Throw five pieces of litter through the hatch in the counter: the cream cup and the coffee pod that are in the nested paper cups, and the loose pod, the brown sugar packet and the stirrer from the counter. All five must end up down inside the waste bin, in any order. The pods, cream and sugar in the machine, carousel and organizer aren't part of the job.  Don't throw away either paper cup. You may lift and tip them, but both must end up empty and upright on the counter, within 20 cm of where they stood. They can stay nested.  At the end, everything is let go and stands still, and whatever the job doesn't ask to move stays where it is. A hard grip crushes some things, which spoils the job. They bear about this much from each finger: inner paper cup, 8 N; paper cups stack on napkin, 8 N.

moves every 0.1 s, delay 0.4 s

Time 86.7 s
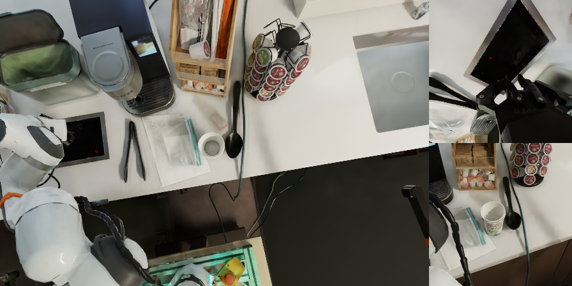C582 R371744296497599517430486570030e444635201

hold
hold
hold
hold
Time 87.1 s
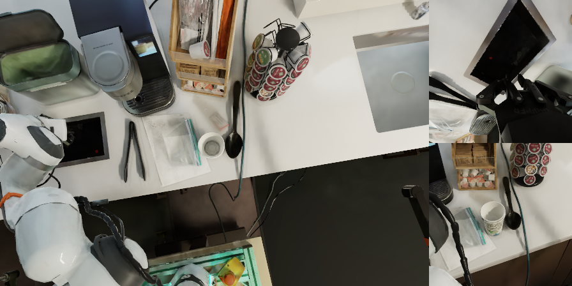C582 R371744296497599517429486569030e444635201

R503494495500501500540
R504489489500501500540
R509473474500501500540
R514458460500501500540
R519448449500501500538
R522444443499502500530
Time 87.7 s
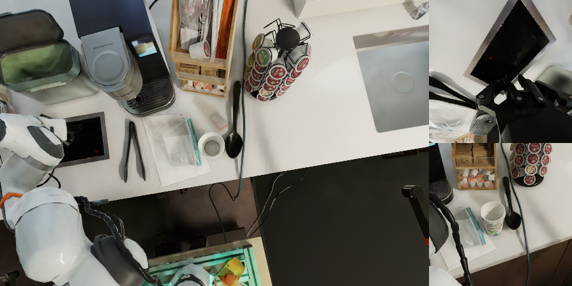C582 R371744296497599517429486569036e445634201

R522454450499502500521
R519466459499503501513
R514483472499503501500
R510494482498503501500
